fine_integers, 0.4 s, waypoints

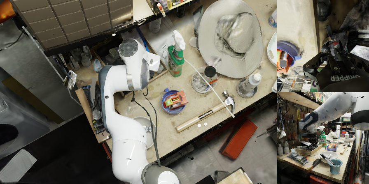R 735 -110 42, 2 -23 -97, 100 2 1, 19. Camera 328 157 1273, 26 -15 -95, -49 -87 0
73458,-11003,4230,20651,21140,-2327,1949

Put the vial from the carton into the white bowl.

73114,-8889,2834,20964,21398,-2068,2027
